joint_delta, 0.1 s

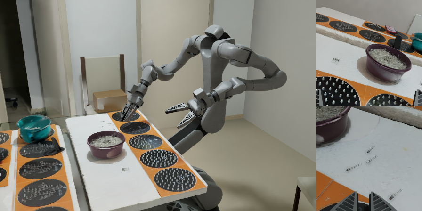R joints -65 -39 -29 -127 84 -66 -47, 547 -46 109, 62 33 -71, 48 -88 0, 15. L joints 155 0 -14 -167 -33 28 7, 364 264 204, 93 0 -37, 12 -95 29, 119. Camera 977 1675 840, -33 -88 -34, -94 35 0

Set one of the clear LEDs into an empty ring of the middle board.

R481526488497475537455501
